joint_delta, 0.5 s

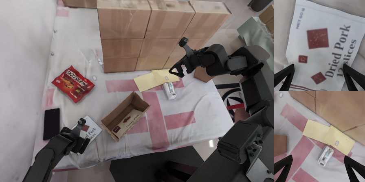R joints -73 56 70 -137 -63 -66 89, 481 -222 272, 46 9 -88, 20 -98 0, 99. L joints 57 -67 -88 95 59 -23 -46, 478 333 19, 14 -19 -97, -86 -51 -2, 89. Torso joints 220. Base. Camera 337 208 711, 27 -37 -89, -56 -81 17

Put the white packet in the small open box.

L502442488501360329613501 B500500500
